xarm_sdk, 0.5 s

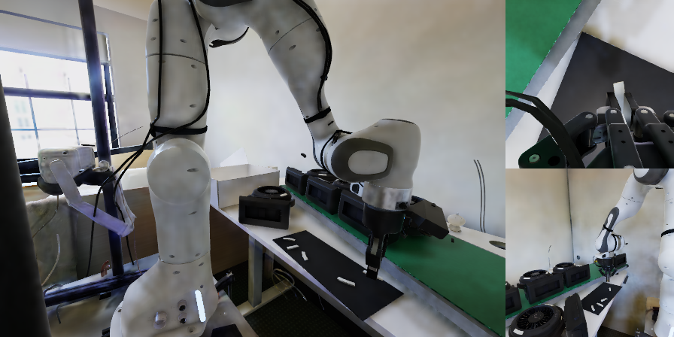R 384 -209 53, 0 2 -100, -93 -37 0, 11. Camera -75 -438 381, 48 85 -20, 87 -49 1
arm.set_servo_cartesian([383.9, -209.2, 52.9, -179.8, 1.0, -68.1])
arm.set_gripper_position(105)

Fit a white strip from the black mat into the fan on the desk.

arm.set_servo_cartesian([421.6, -144.1, 158.1, -179.2, -0.1, -73.7])
arm.set_gripper_position(3)
